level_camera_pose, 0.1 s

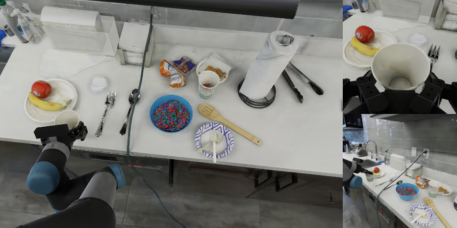R -369 819 376, -12 57 81, 99 0 15, 78. Camera 950, 0 89 46, 100 0 0
R408705344488557581599500515078

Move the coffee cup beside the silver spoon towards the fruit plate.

R408706344
